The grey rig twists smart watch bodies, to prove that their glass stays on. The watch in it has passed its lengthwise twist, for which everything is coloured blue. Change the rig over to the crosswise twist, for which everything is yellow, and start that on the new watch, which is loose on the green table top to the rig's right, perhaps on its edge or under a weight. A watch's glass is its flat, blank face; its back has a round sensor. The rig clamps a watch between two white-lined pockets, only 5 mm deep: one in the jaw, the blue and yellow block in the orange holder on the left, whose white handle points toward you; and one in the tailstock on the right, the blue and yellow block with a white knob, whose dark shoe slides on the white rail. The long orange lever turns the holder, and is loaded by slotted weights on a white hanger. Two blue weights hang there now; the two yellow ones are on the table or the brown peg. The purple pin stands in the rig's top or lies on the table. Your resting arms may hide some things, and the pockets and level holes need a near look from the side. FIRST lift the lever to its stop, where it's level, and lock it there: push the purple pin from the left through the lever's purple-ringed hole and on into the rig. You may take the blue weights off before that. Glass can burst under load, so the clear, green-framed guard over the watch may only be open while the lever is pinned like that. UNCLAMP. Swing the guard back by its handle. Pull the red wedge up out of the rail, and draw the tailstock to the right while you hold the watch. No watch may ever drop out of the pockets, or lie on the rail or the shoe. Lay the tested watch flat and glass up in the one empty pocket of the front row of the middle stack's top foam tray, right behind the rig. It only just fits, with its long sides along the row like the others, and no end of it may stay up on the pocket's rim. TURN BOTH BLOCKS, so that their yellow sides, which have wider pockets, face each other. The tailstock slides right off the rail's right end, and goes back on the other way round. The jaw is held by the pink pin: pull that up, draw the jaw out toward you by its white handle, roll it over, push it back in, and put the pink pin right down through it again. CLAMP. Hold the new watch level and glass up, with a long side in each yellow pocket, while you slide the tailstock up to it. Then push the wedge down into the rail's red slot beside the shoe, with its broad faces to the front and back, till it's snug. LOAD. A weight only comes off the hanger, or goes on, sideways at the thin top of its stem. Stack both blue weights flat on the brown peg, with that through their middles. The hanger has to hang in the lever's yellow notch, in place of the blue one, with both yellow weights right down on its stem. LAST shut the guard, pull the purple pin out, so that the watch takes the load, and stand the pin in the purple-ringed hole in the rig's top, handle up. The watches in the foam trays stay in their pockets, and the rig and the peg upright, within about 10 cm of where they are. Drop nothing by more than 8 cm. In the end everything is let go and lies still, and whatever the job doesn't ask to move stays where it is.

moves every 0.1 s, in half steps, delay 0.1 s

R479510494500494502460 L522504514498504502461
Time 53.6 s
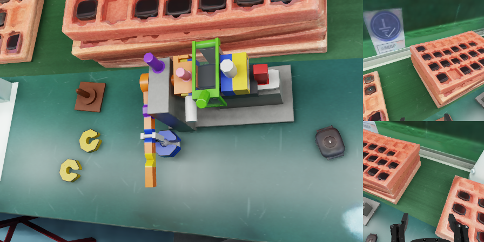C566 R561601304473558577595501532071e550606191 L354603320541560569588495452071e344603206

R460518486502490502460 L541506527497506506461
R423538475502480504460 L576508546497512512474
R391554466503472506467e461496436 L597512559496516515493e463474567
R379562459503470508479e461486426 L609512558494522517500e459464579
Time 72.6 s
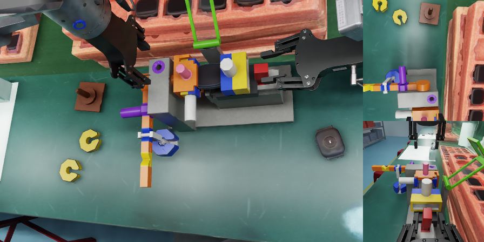C566 R485640308403522502502499600034e567582241 L444620307500600500501500600049e382515283

R491508491496498500465
R499508492498500498478
R499508494498500498484
R499508494498500500484
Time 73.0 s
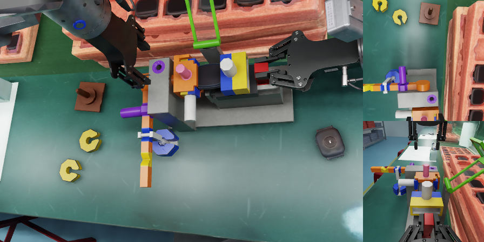C566 R484640307403522502502499600016e566583242 L444620307500600500501500600049e382515283

R501508494498500500484
R499508494
R499508494
R500506496
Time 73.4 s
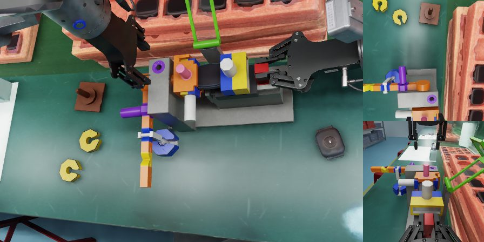C566 R484641307402522502502500600016e566583242 L444620307500600500501500600049e382515283

R500504496
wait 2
R502488498
R502476498498500502490
R504446500
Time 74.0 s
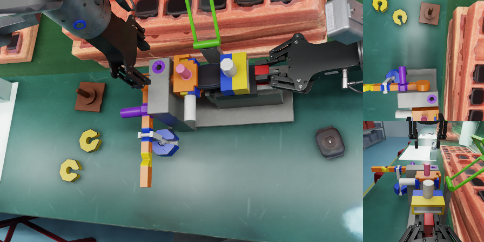C566 R484640306402522502503501600016e567581241 L444620307500600500501500600049e382515283

R506424501
R518436502511490493490
R531460505518484484490
R560476517532476464490
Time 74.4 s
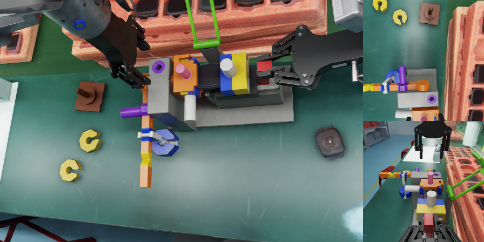C566 R488633304404529496495499600016e570576239 L444620307500600500501500600049e382515283

R585480523547466450490
R598474531552462446490
R596474531550462446490
R570494528547464450490
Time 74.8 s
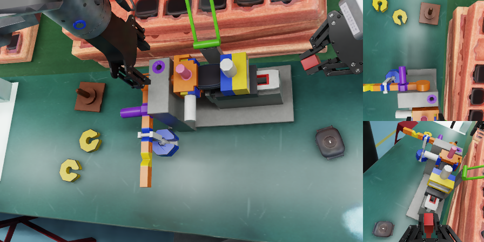C566 R508634305428567485461478589016e571570240 L444620307500600500501500600049e382515283

R547518523545464453490
R528548515547460450490
R521572512548458446490
R514584502544456445490e500500498
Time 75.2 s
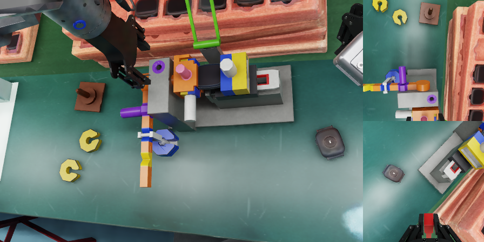C566 R518646310465594498428474564016e572568240 L444620307500600500501500600049e382515283

R511592495542456443490e498508500
R508580497539460449490
R501574492531464456490
R499564490521474469490
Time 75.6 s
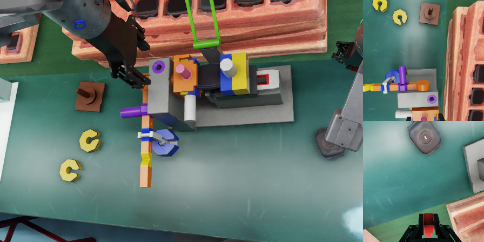C566 R524664311503597523407495535016e571570240 L444620307500600500501500600049e382515283

R490558487512482485490
R495544494505492493490
R493538493
R498518504
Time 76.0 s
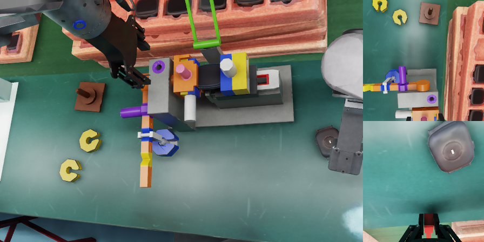C566 R523674309508595529404500527016e570574241 L444620307500600500501500600049e382515283

R500504502
hold
hold
R500498502500502500514 L522516499504500496500
R500498502500502500506 L544530499505500489500
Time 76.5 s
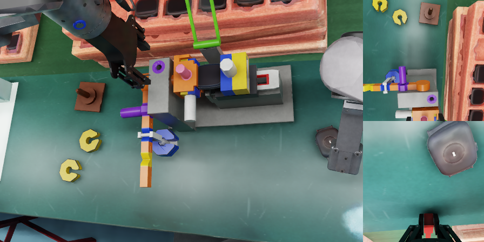C566 R523674309508596528404500528017e569575242 L446621308502600502501498600049e383517284

L573550490502502482500
L595564489503502475500e538542530
L573552490502502482500e537530522
L542536493503502492500
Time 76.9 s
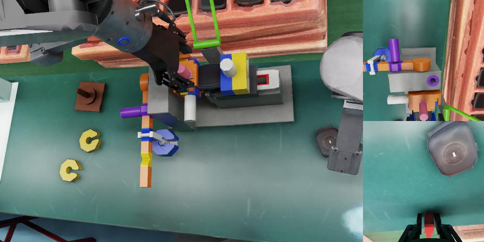C566 R523674309509596528404500528022e569574242 L462631307516599505501495600049e386523289

R498478496502500500512 L520518498
R495456491502500500512 L507506495
R497438494502484502508
R500428502502468502500
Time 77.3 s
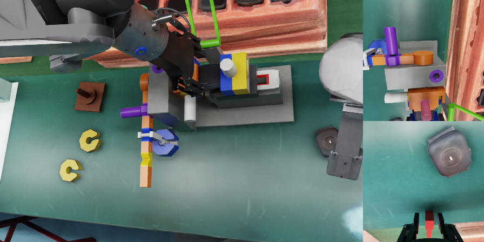C566 R522669306507596527403500523033e571572239 L464633307518598506501494600049e388525290

R505430507504466500500
R499436512504464500500
R491436511502458502500
R483432512504454502500
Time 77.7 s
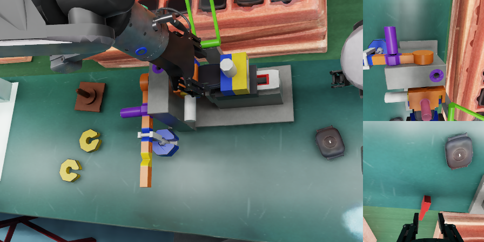C566 R521657306498596527400500493033e573566234 L464633307518598506501494600049e388525290

R465424512504442500500
R447420508502432500500
R443432513504442502500
R447448512504452502500
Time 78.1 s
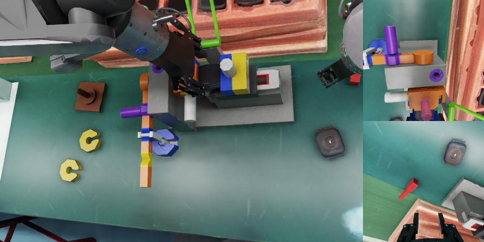C566 R513644306487596524413500452033e574563235 L464633307518598506501494600049e388525290

R455462507504462500500
R463468508504470500500
R470476505502478502500
R480486502500484500500
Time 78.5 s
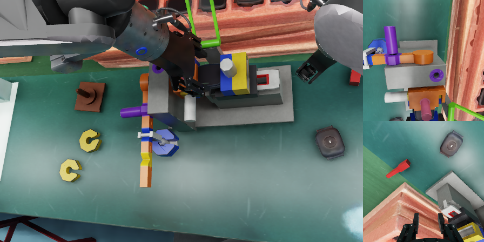C566 R505638307480596521426500433033e572562240 L464633307518598506501494600049e388525290

R474484499500476498500
R462476500500466498500
R468476504502472500500
R480484504502482500500
